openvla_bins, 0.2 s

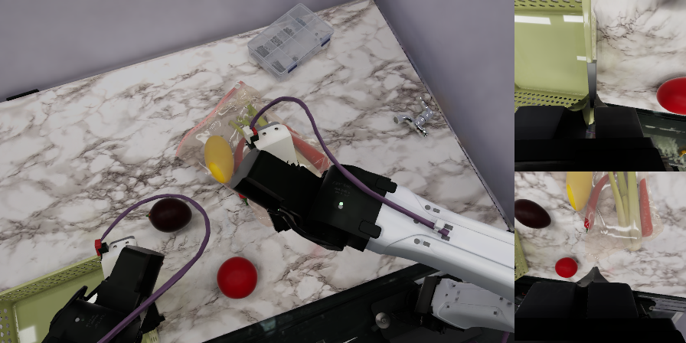R 39 60 586, -23 -10 97, 89 -41 17, 0. L -214 267 618, -22 16 96, 92 -31 26, 9. Camera 743, -1 -33 -95

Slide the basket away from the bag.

128 128 128 128 128 128 0 128 128 128 128 128 128 0
